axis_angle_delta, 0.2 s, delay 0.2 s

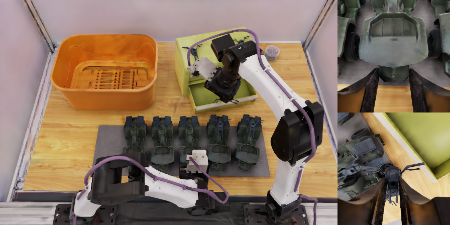R 356 -157 170, 18 15 -97, 88 -46 9, 17. L 148 -41 42, 91 2 -41, 2 -100 -2, 42. Camera -183 21 969, 51 2 -86, 1 -100 -1

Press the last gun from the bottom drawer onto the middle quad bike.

right position: -1.7 4.6 0.0; rotation: 0.06 0.22 -0.97 22.8; gripper: 0.0
left position: 0.0 0.0 0.0; gripper: 2.9
